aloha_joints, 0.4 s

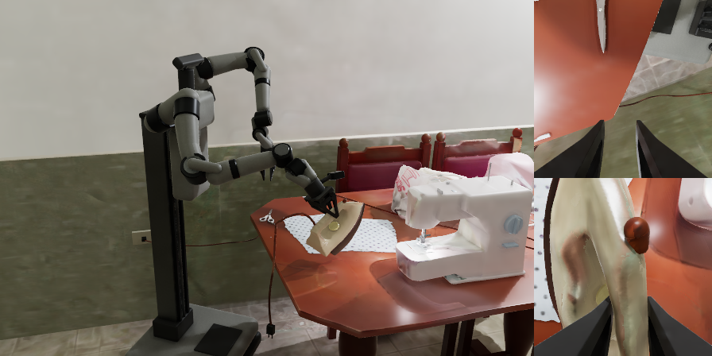R joints -29 33 -19 -102 -12 59 -46, 616 -222 164, 57 16 -81, 65 -68 33, 26. L joints -103 39 -117 -118 64 42 -13, 266 126 125, 0 -1 -100, -99 -15 0, 25. Camera 905 -1661 818, -32 88 -34, 94 34 0
[-1.795, 0.689, -2.048, -2.062, 1.121, 0.732, -0.219, 0.28, -0.499, 0.570, -0.334, -1.787, -0.215, 1.025, -0.800, 0.29]

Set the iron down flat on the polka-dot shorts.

[-1.795, 0.689, -2.048, -2.062, 1.121, 0.732, -0.219, 0.29, -0.598, 0.561, -0.426, -1.724, -0.258, 0.986, -0.864, 0.00]
